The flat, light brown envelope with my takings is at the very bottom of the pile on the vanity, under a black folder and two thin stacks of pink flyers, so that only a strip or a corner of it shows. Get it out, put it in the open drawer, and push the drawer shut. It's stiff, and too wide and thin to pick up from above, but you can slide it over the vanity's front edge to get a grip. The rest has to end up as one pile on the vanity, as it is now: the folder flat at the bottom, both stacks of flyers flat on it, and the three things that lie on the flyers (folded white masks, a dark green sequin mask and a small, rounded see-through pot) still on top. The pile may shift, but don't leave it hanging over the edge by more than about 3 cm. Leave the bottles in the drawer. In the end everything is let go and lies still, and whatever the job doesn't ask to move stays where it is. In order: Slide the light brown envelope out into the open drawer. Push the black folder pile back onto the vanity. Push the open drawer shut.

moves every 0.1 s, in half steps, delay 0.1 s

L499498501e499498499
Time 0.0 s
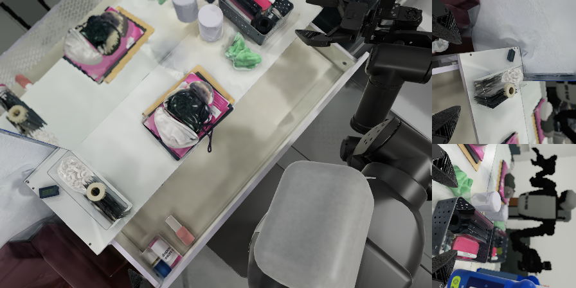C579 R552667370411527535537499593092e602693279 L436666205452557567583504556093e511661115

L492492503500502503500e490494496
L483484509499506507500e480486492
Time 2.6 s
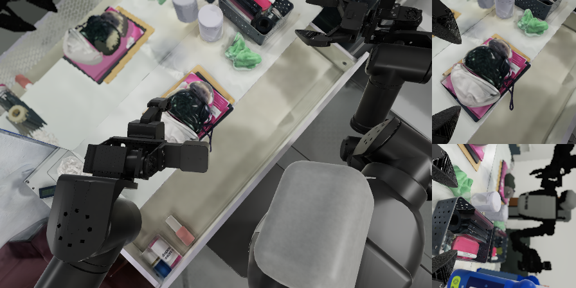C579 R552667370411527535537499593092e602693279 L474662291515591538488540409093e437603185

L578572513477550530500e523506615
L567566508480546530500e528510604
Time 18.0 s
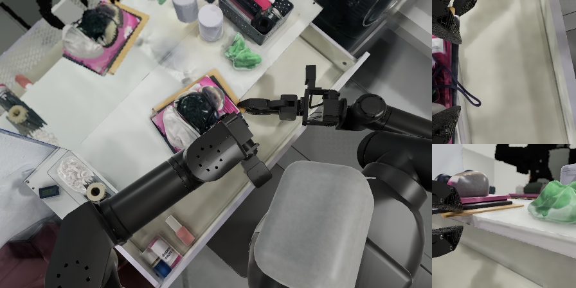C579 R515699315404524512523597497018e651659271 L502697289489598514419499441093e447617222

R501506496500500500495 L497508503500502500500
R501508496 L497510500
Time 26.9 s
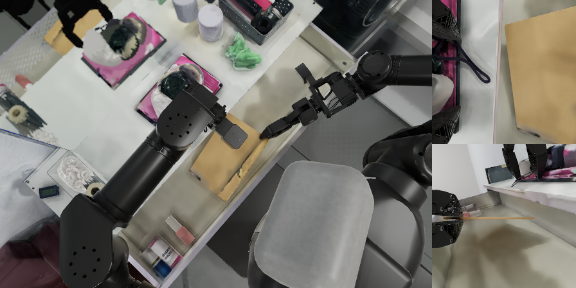C579 R532702290419537456541591501004e649629306 L483701305486598511436500423093e449623225

R479518510507490496496
R486512506506492497496
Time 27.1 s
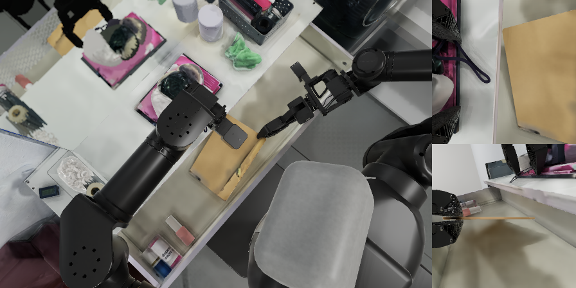C579 R530704291421540454542590505004e646629310 L483701305486598511436500423093e449623225

R489518506508494494496
R487526507510494493496
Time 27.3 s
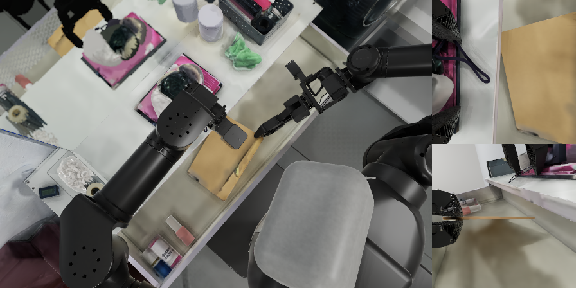C579 R528705292422541453543590508004e644629313 L483701305486598511436500423093e449623225

R486528506510494493496
R493532502510496490495
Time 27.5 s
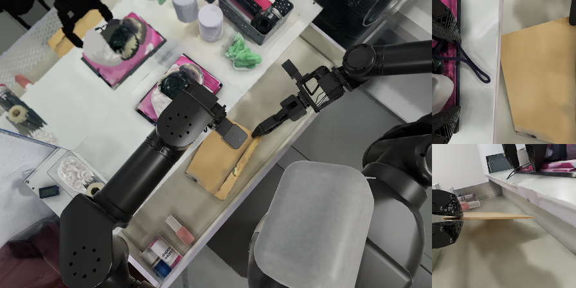C579 R526707293424544453544589511005e641629315 L483701305486598511436500423093e449623225

R499536499511498488495
R498530496508498491494
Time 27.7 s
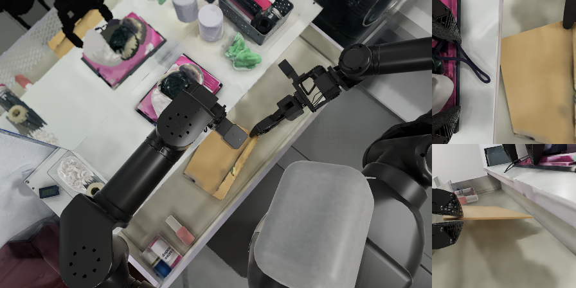C579 R525710294426548454547587515007e640628317 L483701305486598511436500423093e449623225

R500530494508498491493
R501532493511500491493
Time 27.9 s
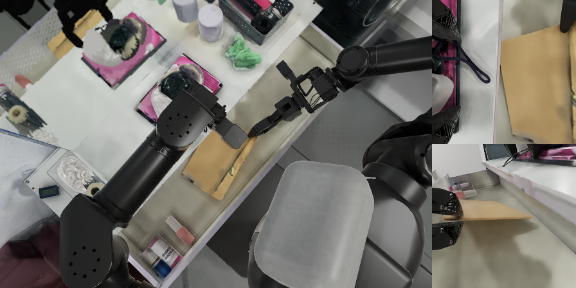C579 R525713294427552455549585518008e639628318 L483701305486598511436500423093e449623225

R501530490511500491492
R501530490510500490491
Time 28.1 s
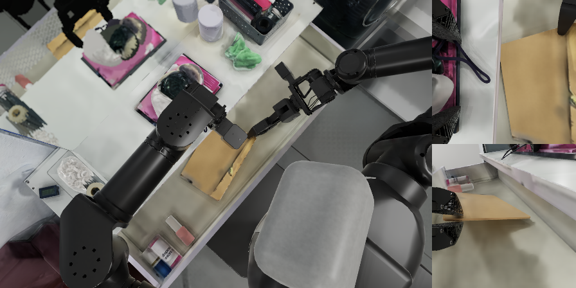C579 R524715294428555458552583521009e638628319 L483701305486598511436500423093e449623225

R500532492510498490491
R503530491508498491490
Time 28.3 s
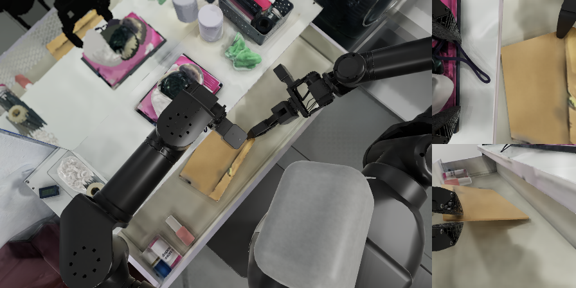C579 R524718294430559460554581524010e637628320 L483701305486598511436500423093e449623225

R503530491508498491490
R503534491510500490490
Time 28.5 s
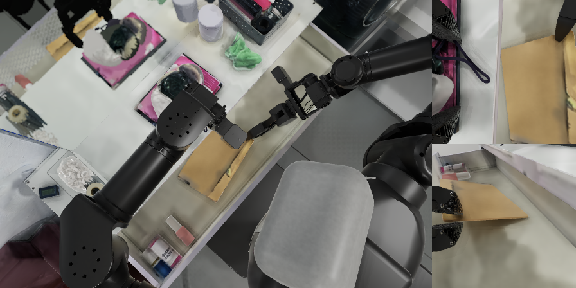C579 R523720293431562462556579527011e635628321 L483701305486598511436500423093e449623225

R503530491510500490490
R505524491508500486514
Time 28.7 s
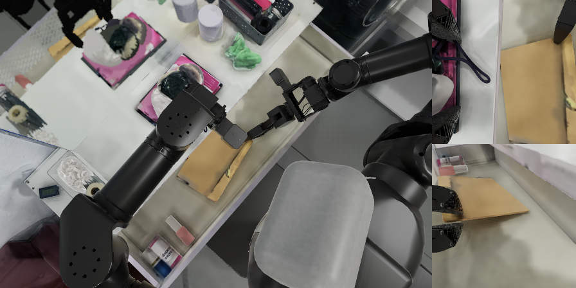C579 R523723293433565465558576529013e634628323 L483701305486598511436500423093e449623225

R506520494509498481500
R503508494511498480518
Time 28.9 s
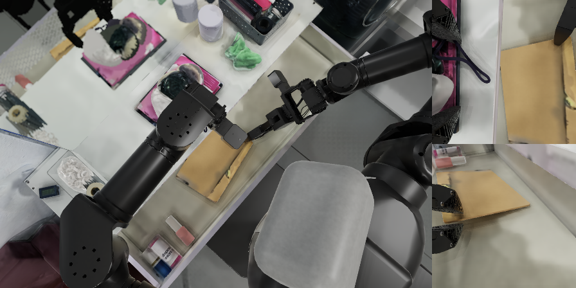C579 R524726293437570467563571532018e632628324 L483701305486598511436500423093e449623225

R497494494512498481512
R499490499508498486518
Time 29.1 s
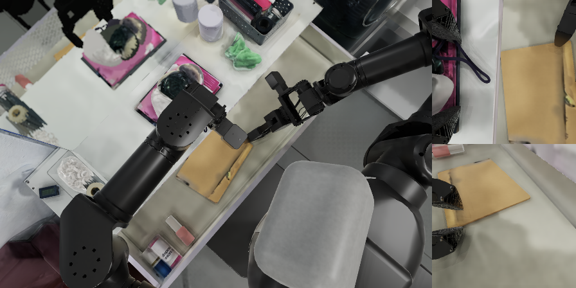C579 R525727293443577470568564535028e631628325 L483701305486598511436500423093e449623225

R503492500505498491513
R511494505504500496509
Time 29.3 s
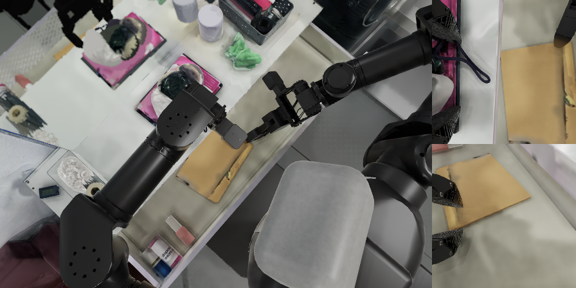C579 R525727293447580472571560537037e630627325 L483701305486598511436500423093e449623225

R517494508
R522488512 L498492496
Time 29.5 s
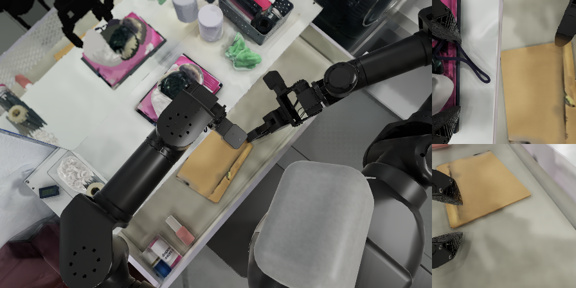C579 R526727293448581473572559538042e632627324 L483701305486598511436500423093e449623225

R522482515 L498484490
R526460513500504503495 L495460479
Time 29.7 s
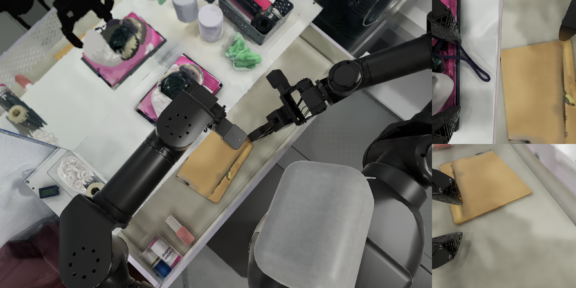C579 R529725294448581472572559538043e636628321 L483700305486598510436499423093e448623224

R531442510497506506495 L495440470
R535422492496514513479 L492420462
